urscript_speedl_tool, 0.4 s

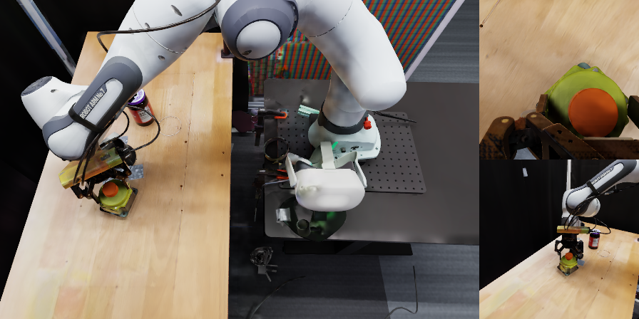R -347 806 302, 20 91 -35, -86 -1 -51, 78. Camera 884, 0 89 46, 100 0 0

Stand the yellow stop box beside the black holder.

speedl(in_tool([0.000, 0.000, 0.000, 0.00, 0.00, 0.00]), a=5)
rq_move(49)
